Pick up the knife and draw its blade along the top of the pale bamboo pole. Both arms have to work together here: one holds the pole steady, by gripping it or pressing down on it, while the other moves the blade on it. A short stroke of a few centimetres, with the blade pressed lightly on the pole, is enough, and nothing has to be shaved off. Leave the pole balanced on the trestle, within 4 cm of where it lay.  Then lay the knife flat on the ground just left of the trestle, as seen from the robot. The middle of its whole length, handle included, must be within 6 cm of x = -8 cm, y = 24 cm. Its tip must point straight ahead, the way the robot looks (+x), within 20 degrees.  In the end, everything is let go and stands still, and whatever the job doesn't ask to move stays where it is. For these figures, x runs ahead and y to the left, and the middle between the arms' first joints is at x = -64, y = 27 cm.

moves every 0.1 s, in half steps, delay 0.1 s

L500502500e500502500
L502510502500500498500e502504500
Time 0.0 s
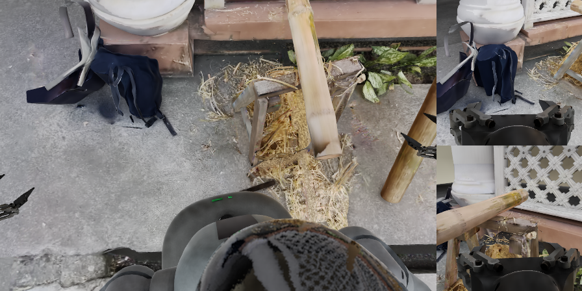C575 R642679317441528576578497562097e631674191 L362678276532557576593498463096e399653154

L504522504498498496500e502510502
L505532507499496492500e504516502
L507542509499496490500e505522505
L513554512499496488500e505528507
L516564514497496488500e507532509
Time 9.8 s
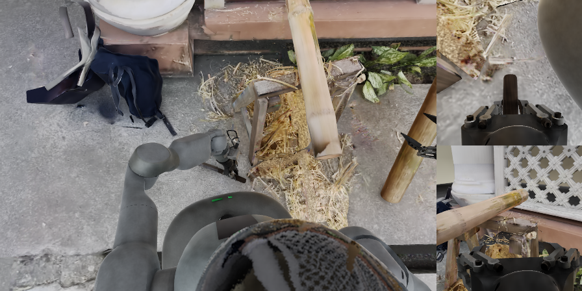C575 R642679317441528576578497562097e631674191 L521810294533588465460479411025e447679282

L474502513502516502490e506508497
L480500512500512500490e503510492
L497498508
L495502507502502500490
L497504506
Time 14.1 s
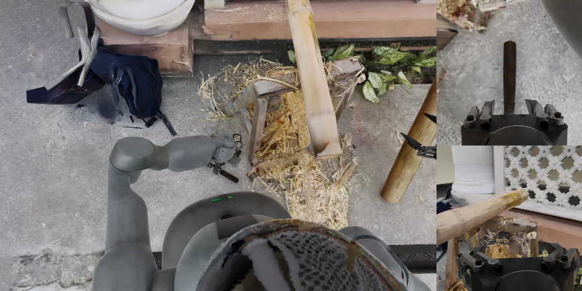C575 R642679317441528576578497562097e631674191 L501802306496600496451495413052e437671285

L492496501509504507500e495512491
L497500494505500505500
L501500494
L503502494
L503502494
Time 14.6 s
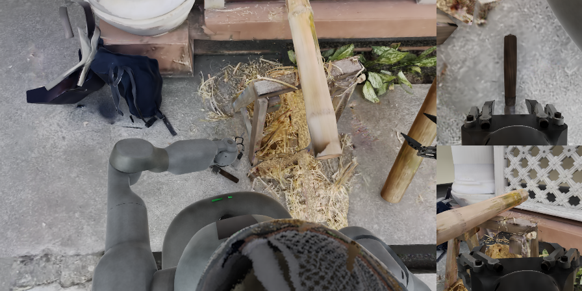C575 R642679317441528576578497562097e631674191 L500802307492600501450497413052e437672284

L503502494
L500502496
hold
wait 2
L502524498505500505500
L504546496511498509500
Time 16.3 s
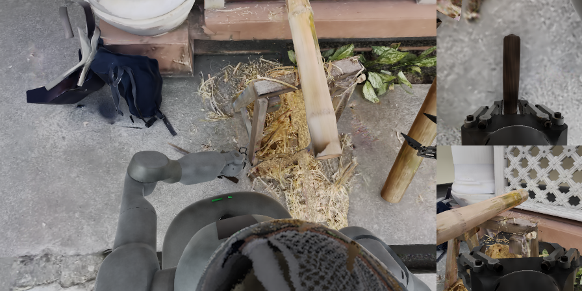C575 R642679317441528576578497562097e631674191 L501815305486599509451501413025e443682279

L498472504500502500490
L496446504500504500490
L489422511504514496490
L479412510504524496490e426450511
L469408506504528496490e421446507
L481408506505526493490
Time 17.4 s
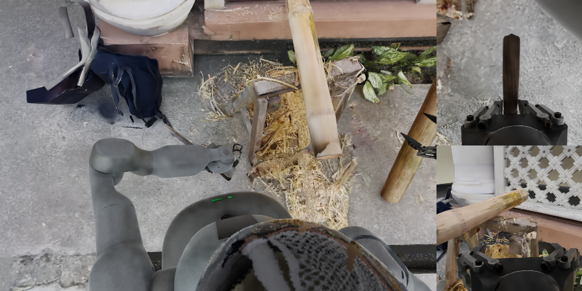C575 R642679317441528576578497562097e631674191 L494790308490598515435506424025e426665283

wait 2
L502470500502510500490
L502440502504518500490
Re512466483 L501422510506522501490
Re517456478 L502450504504516500490
R498506500 L502452502504516500490e476482495
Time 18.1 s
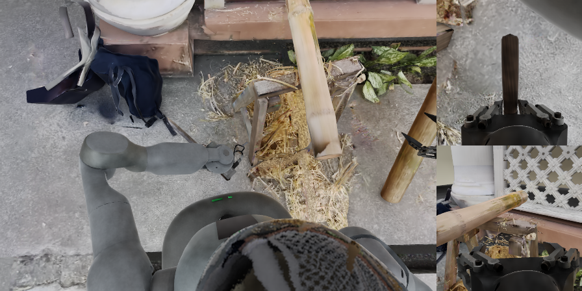C575 R642679317441528576578497562097e632671189 L494779309492598519426507433024e423658285

L496438502506520503490e470476495
Re514462486 L503422510506520501490
Re516452482 L507446509504514498490
L501448510506514499490
L497438508506520503490
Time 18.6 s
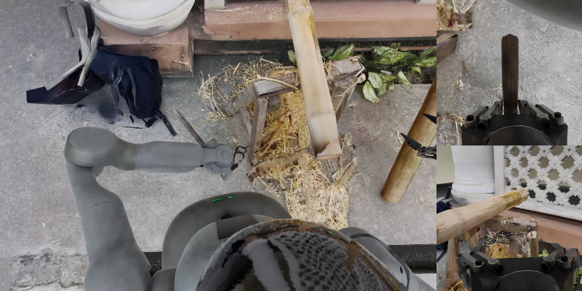C575 R642679317441528575578497562097e634666187 L493766310493597523417508445024e418651286

L499424512508524503490e474458497
Re514458487 L501448508504516500490e479480491
Re514454487 L499450506504514500490
L499434512508520501490
L496422516510522501490
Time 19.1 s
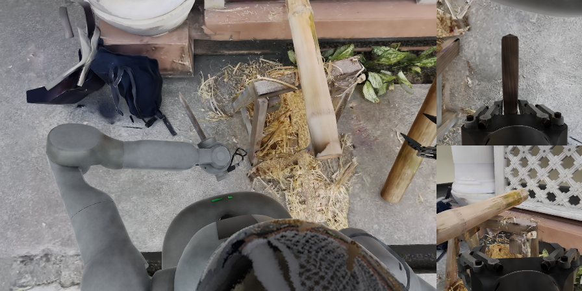C575 R642679317441528575578497562097e635660185 L493750312496595529408508462024e413641285

L497450508506514503490
Re509466493 L499450512506516503490
Re511464493 L498436516508522503490
L493422521510522501490e479428488
L499450512506514501490e491446493
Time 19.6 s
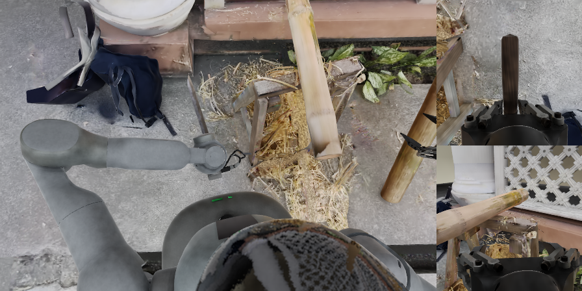C575 R642679317441528575578497562097e636657185 L491736314499594534403507478024e409631283

L495454511506516503490
Re506474497 L494442513508522503490
Re508470497 L493428523512522503490
R491502495493502505500 L495428524512524503490
R481500490491504511500 L495426524512526503490
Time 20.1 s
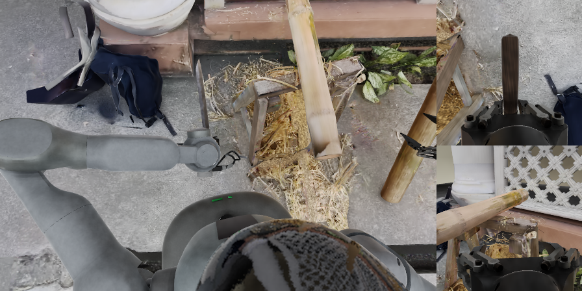C575 R641680317441528575578500562097e637654183 L489721318503591540400504499024e404617278

R479498488491504509500 L495432524512522501490
R477500487491504511500 L497434526512524501490
R475498487490504513500 L497432528512526503490e476454463
R479502488491504509500e494474479 L497438528512520503490e480462467
R478502485491504511500e494470479 L495440530514522504490
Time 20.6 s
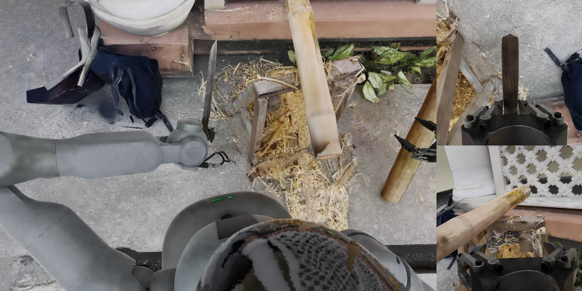C575 R635680314440529575580512559097e635652180 L488705324509587548402499520024e398607270

R474500485488506513500 L496436532514528504490
R481502488491504509500 L497446530512520501490
R477500487491504511500 L500448532512520503490
R474500485486506514500 L502440538513528506490
R481500488491504509500 L500450536512518501490
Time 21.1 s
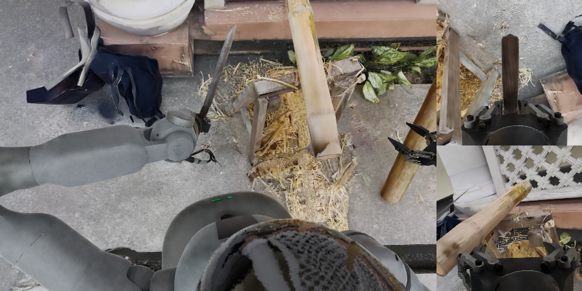C575 R630680312440530574580526554097e633649176 L487693329517584552409493541024e394602263

R481498488491504509500 L502456536512520501490
R474500485488506515500 L511452542513530506490
R466500482486506516500 L514444554515532508490e505468489
R466504480484506516500 L522448555513532508490e517456496
R466502480484506516500e492454479 L526458551511532509490
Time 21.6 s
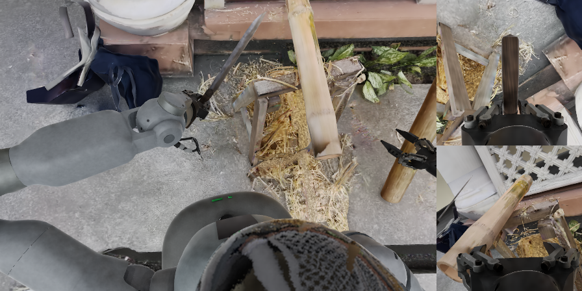C575 R622681308439531573578543546097e629646171 L491681340529579555426482565024e393597259

R468502482486506516500e494442479 L532466550511534511490
R466506482484506514500 L543470547511534513490e548448522
R466506480482506516500 L549472544509532513490e561432525
R466502480484506516500e493438487 L549474542508532515490
R468502482484508514500e497424490 L553480543508532515490
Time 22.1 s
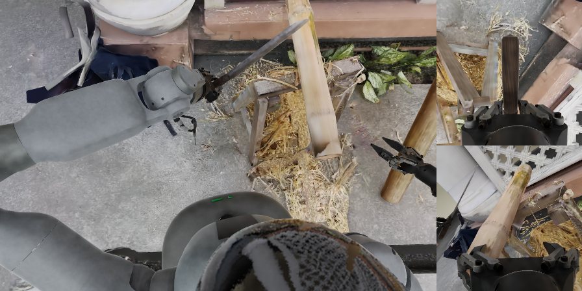C575 R613681303438532572572559536097e627637167 L503675349536579550453469583024e406586265

R466506480482506514500 L562482539508532515490e585442528
R466504482484506516500 L564482536508532517490e598434524
R470504482486506516500e496436500 L561482533510530519490
R468504482484506516500e498424504 L563484532508530517490
R481508488487504509500 L540488521505518511490
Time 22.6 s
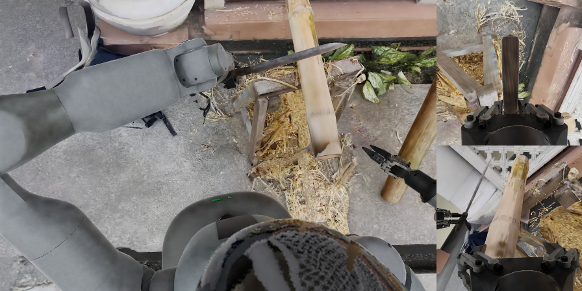C575 R604682299437533571564573523097e625625165 L520673355537583543486459590024e425576272

R479504489491504509500 L542486523507516511490e555484512
R477504487486508513500 L558488521508524515490
R481504488489506511500e496462502 L548488516507518511490
R483502488491504509500e498460504 L540486519507516509490
R481504488489504511500 L546486518509520511490
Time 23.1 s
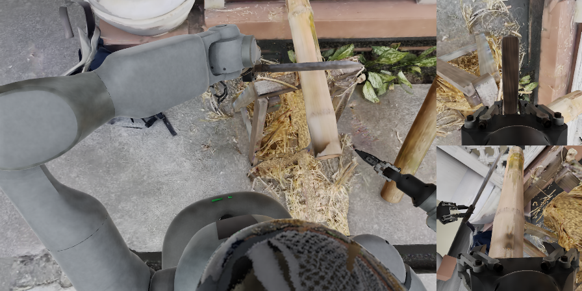C575 R599682296436533570558580515097e624619164 L530672359535584541506455589024e439573276

R481506490489504509500 L551488512507520511490e536512520
R493504493493504505500 L527490511504510504490e506520519
R495504495493504505500 L525492509504506502490
R493504495493504505500 L525494507504508504490
R491504493493504505500 L528492505504510504490e513514514
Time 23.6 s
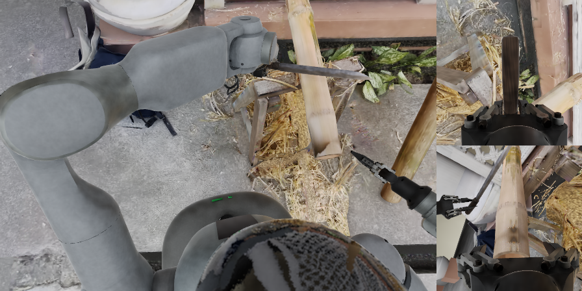C575 R595682294436533569554584509097e623616164 L539672360533586540520452586024e445575279

R495504493493504505500 L521488509504508504490e500518514
R498504496496504504500 L520492504502506502490
R498504498 L518492504504506500490
R498504498496504504500 L518494504502506500490
R498502498496504504500 L516494504502504502490e501518512
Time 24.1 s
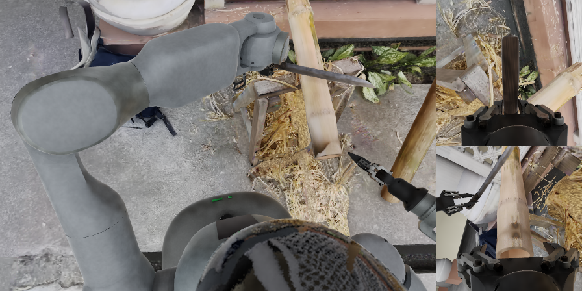C575 R593682293436533569551586507097e622615163 L542671361533586540526451583024e447577281

R498504496496502502500 L516494504502504502490e498522514
R502504496 L514494502
R504504498 L505494505
R504504500 L504496502
R504504500 L504496500
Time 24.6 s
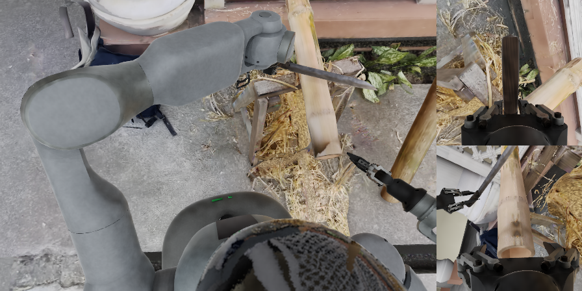C575 R592682293435533569550586506097e622614163 L544671362532586540529451582024e448579283

R504504500 L504496502
L504496502
hold
hold
hold
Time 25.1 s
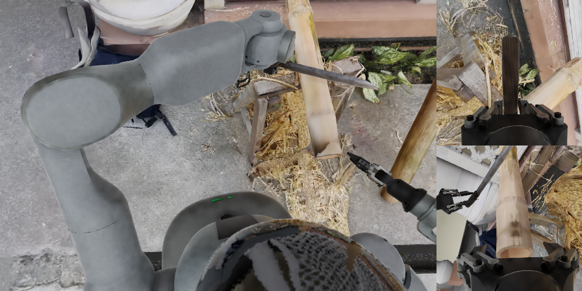C575 R593683293436534569550586504097e623614164 L545670362532586540528451582024e448580284

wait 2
R483508522 L500506500
R469516541 L500510500
R464512532 L500510500
R469510525 L498512498
R473512525 L498514498e488522513
R473510523 L496514500e486524513
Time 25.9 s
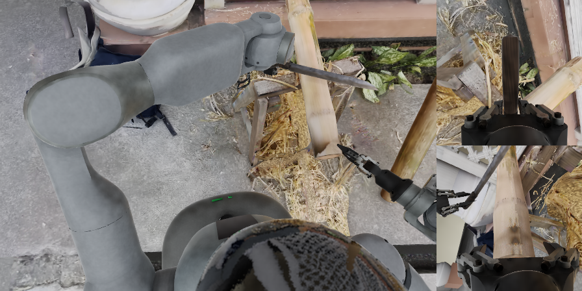C575 R587687301437534569551586504097e628617169 L545672362532585541529450582024e448581284

R482504512 L498508498
R487502511 L498504498
R488504513 L498504498
R486504513 L498506500
R487504511 L498504502e491514507
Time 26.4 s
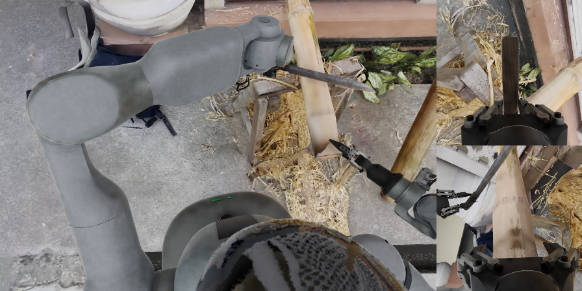C575 R583688304436534569550586504097e632619172 L545674362533586540529451582024e446584286

R489502509 L498504500e491516507
R489502509 L498504498
R489502509 L498504498
R491502507e502514500 L496504500
R496500504500500502460e500512498 L498504500
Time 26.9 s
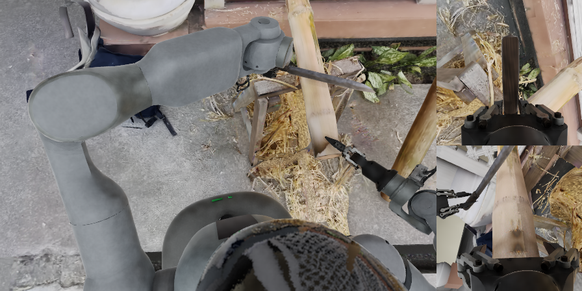C575 R581689307436534569550586504097e633621174 L545675362533586540529451582024e445586287

R498500500500500502460 L498502502
R500500500500500500460
R500500500500500500460
R500500500500500500460
R500500500500500500460
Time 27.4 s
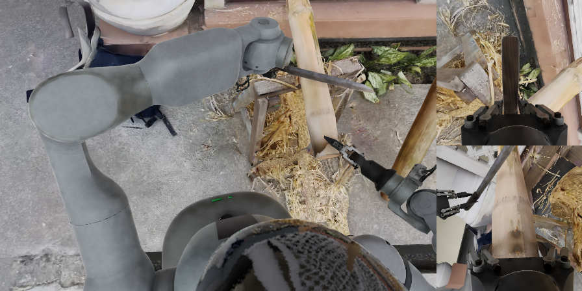C575 R581689307436534569550587504076e634622174 L545675362533586540529451582024e445586287

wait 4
L498512498
L498526498
L499530492
L499522488
L502512480
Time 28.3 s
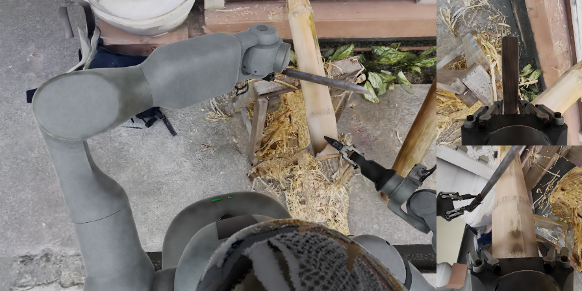C575 R581689307436534569550587504076e634622174 L545679362533585541528450582024e445588288

L504514468
L505514460
L507514457
L509512457
L509512457
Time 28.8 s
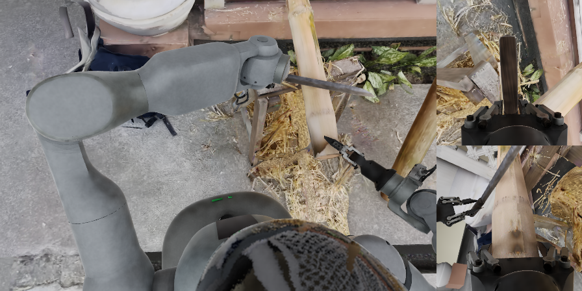C575 R581689307436534569550587504076e634622174 L545681356532585542527450582025e443588287

L507510459
L507510459
L507508459
L507508459e507480491
L507508461e509476489
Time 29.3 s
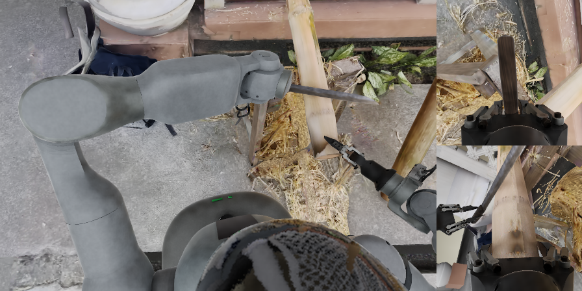C575 R581689307436534569550587504076e634622174 L546682348533585541527450582025e441587287

L504508466
L503494474
L503480478
L489448487e496450465
L477426493e487436452
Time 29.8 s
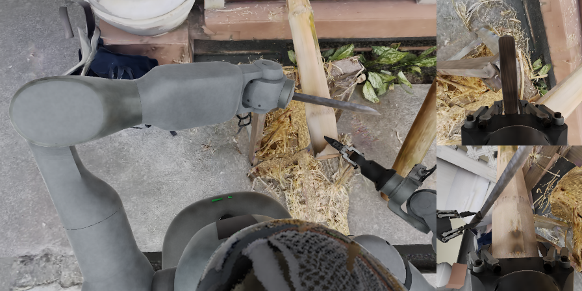C575 R581689307436534569550587504076e634622174 L545679342533586539528451583025e441582284

L482450502
L494488499
L499504494
L503502494
L503502494
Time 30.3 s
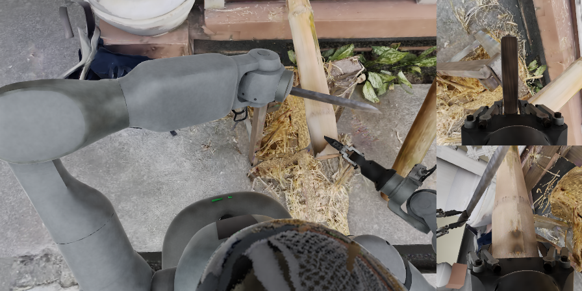C575 R581689307436534569550587504076e634622174 L543672343532585541528450582024e440576279

hold
hold
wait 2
R500500500500500500521 L470496495497494494490
R500500500500500500521 L443492491491488487490
R500500500500500500518 L426490493490484483490
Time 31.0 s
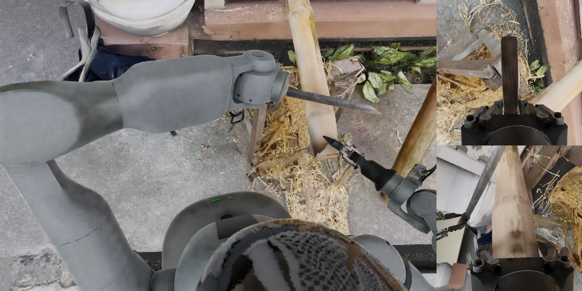C575 R581689307436534569550587504090e634622174 L537671341535585539523452585024e435576277

R500500500500500500506 L457500493495490489490e463486471
R500500498 L455504491493488491490e470480466
L439500491493486487490
L426500497492482485490
L431506490492480485490e439502457
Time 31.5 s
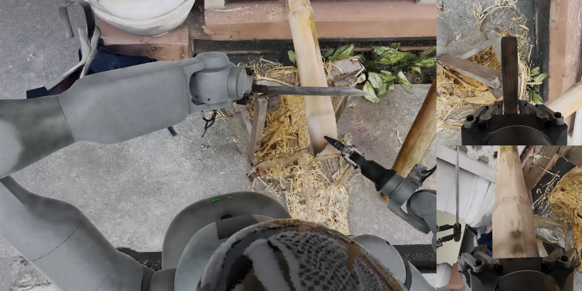C575 R581689307436534569550587504095e633622174 L524670340540583538508455589024e420576270

L431510488492480483490e443500453
R500500500 L434510492493482487490
R511494489 L436516493493480487490
R521488476 L434518492494476483490
R526490481 L440520493493480487490e456514463
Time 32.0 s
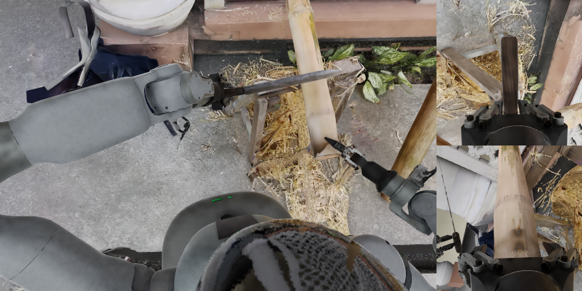C575 R582688305435533568549587504095e632621172 L508673338544580541486462591024e406579260

R526490481 L447528490491480487490e468510466
R529488475 L442528495494474485490
R526492481 L448528496495478489490
R528490483 L459536491495480489490
R529484477 L452546494495474487490
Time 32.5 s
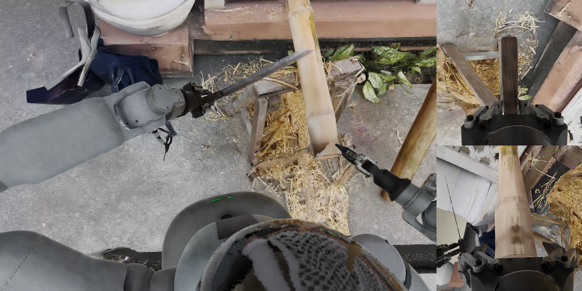C575 R587685299435533569549587504095e627617167 L494679337545576547462470587024e394586251

R528488483 L461544493493478491490e480520486
R527488489500504498500e487478492 L471546493493478493490e488516497
R527482491e487476492 L468552500497474492490
R525484495502504498500 L470552495495478493490
R522484499504506500500 L479556493493478493490
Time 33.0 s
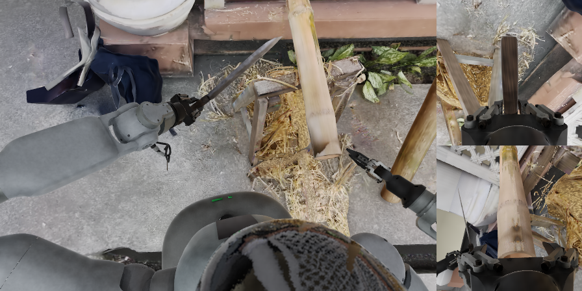C575 R593682295436533569550587504095e623614164 L485691336541575552443477578024e390592250

R520482498504506500500 L480560502495474493490
R520484500502506500500 L482560496495478495490
R518482502502506500500 L488560497494480497490
R518482504504506498500 L492568499495476495490
R518484504504506498500 L494570499493476495490
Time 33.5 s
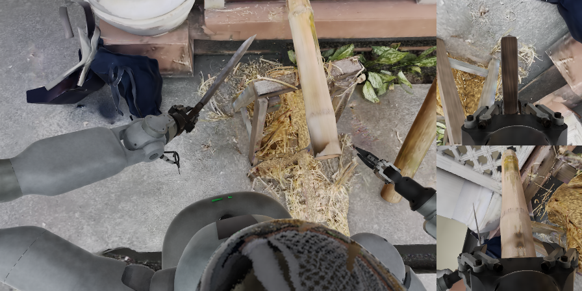C575 R597677295439532573550587504095e620613162 L481705336532576557426483565024e390600256

R515482506504506500500 L498568504492478497490
R515480508504506500500 L501568508494478497490
R517480508 L501572506494478497490
R511488505 L502544502496486500490
R512490503502504500500 L505542505496486500490
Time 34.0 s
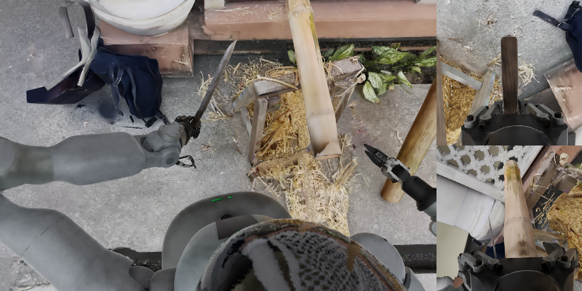C575 R600673296442530576550587504095e618613160 L480723336523579557414489550024e395610268

R514486504502506500500 L509554509494482497490
R517484506502506500500 L508574503490480499490
R509488505 L503546506496486500490
R512490503502504498500 L507544509496488500490
R515486506502506498500 L511558509494482499490
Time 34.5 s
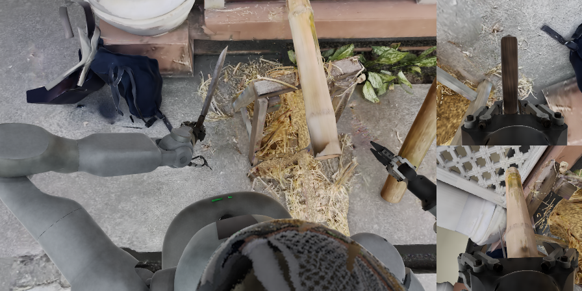C575 R603670297445528578550587504095e617612159 L482736337516582556408492538024e402618277

R517482506504506500500 L513572506492480499490
R510488503 L509546505494488499490
R506494503 L509544509494488499490
R504498502 L513556510494484499490
R504498502 L518572504492482499490
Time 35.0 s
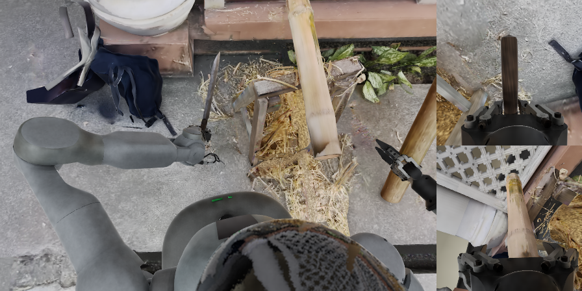C575 R605668298447527580550587504095e616612159 L486752337509585551403496523024e410630284

L509544505494488499490
L511542509494488497490
L515556510492484497490
L520572502490484499490
L509544505496490500490
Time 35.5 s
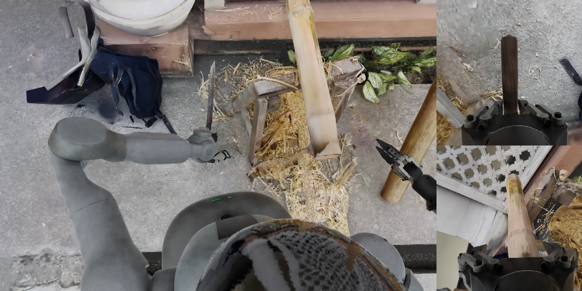C575 R605668298447527581550587504095e616612159 L490767337504589545401499511024e419642288

L509544507496490500490
L515558506492486499490
L524570503490484499490
L511544505494490499490
L511544505494492499490
